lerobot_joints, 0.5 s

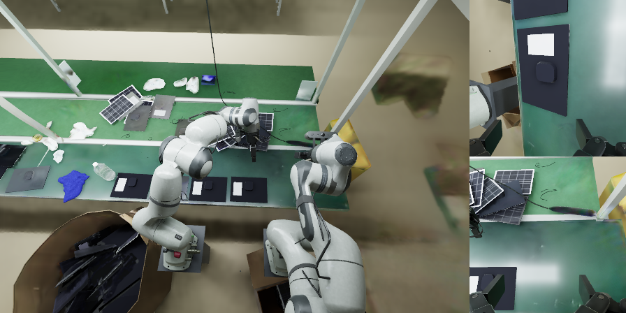R joints -5 -63 -8 -161 -3 126 -9, 347 -347 409, 47 -1 -88, -1 -100 0, 88. L joints -21 37 -13 -86 -16 95 -120, 447 -111 180, -56 -11 -82, 83 0 -56, 88. Camera -132 -33 1265, 47 3 -88, 5 -100 -1
{"right_j1.pos": -4.6, "right_j2.pos": -62.7, "right_j3.pos": -8.5, "right_j4.pos": -161.0, "right_j5.pos": -3.1, "right_j6.pos": 125.9, "right_j7.pos": -9.5, "right_grip.pos": 100, "left_j1.pos": -20.9, "left_j2.pos": 36.8, "left_j3.pos": -12.9, "left_j4.pos": -85.9, "left_j5.pos": -16.5, "left_j6.pos": 95.3, "left_j7.pos": -120.4, "left_grip.pos": 100}

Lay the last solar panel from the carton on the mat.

{"right_j1.pos": -4.6, "right_j2.pos": -62.7, "right_j3.pos": -8.5, "right_j4.pos": -161.0, "right_j5.pos": -3.1, "right_j6.pos": 125.9, "right_j7.pos": -9.5, "right_grip.pos": 100, "left_j1.pos": -20.9, "left_j2.pos": 36.9, "left_j3.pos": -12.9, "left_j4.pos": -86.2, "left_j5.pos": -16.4, "left_j6.pos": 95.8, "left_j7.pos": -120.3, "left_grip.pos": 100}
